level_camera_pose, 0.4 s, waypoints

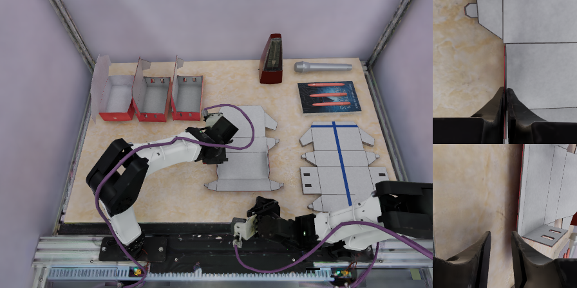R 100 930 300, -53 56 63, -5 -77 64, 23. L -32 913 454, 7 87 48, 100 -7 -1, 2. Camera 969, -3 87 49, 100 4 0
R525733325447556563495423564023 L492728364507587548600493499002

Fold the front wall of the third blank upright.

R526732327448552567502422562024 L492729364508587549600492499000
